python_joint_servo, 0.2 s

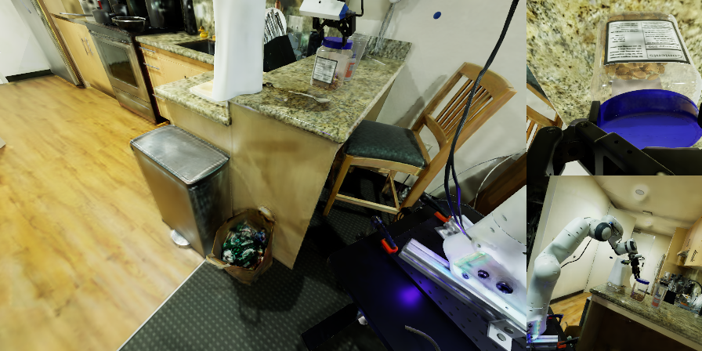R joints -9 24 21 -83 -39 108 89, 717 -14 166, 19 -46 -87, 92 38 0, 88. Camera 22 617 310, 65 -36 -67, -43 -90 7
arm.servo_j([-0.161, 0.414, 0.370, -1.445, -0.679, 1.889, 1.548])
arm.gripper.move(0.088)

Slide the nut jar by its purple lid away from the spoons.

arm.servo_j([-0.157, 0.420, 0.370, -1.447, -0.678, 1.885, 1.549])
